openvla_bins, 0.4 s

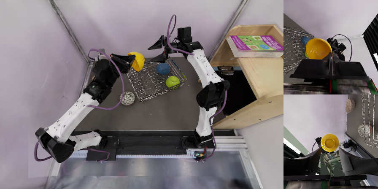R 54 -229 678, -95 1 30, 24 65 72, 66. L -47 -192 608, 37 -82 45, 22 -39 -89, 5. Camera 854, -4 -49 -87

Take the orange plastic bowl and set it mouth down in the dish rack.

127 128 128 128 128 128 191 128 128 128 128 128 128 0
